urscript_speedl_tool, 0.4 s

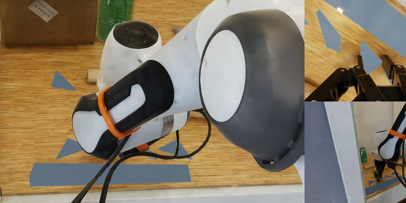R 25 854 578, -6 100 7, -78 0 -63, 37. Camera 870, 11 77 63, 99 -14 0

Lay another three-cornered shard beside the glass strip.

speedl(in_tool([0.000, 0.001, -0.001, 0.01, 0.00, 0.00]), a=5)
rq_move(103)
